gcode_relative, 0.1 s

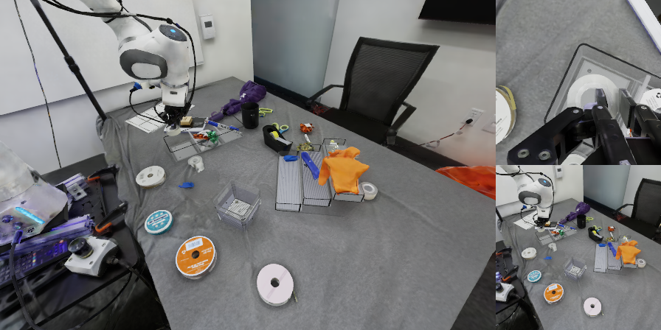R 466 87 128, -12 38 -92, 95 32 1, 20. Camera 308 -656 537, 40 62 -68, 81 -58 -6

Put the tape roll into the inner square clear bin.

G91 G1 X-0.3 Y-14.4 Z1.7 A-0.7 B-0.3 C1.7 S0.3
